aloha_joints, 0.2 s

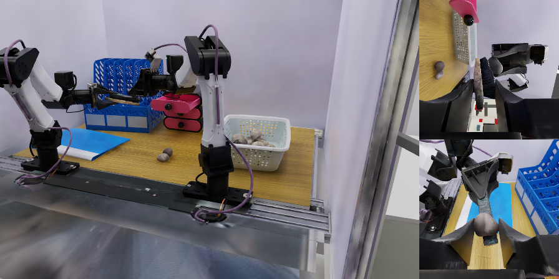R joints 42 98 60 36 -49 2, 259 106 238, -3 100 -2, 100 3 -7, 38. L joints 12 64 15 46 67 -88, 248 186 207, 57 -82 -2, 3 -1 100, 33. Camera -763 -522 493, 89 28 -36, 31 -95 0
[0.211, 1.119, 0.262, 0.804, 1.170, -1.534, 0.40, 0.737, 1.710, 1.039, 0.630, -0.860, 0.031, 0.45]

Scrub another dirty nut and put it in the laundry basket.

[0.209, 1.127, 0.264, 0.807, 1.177, -1.526, 0.00, 0.779, 1.811, 1.104, 0.636, -0.859, 0.042, 0.00]
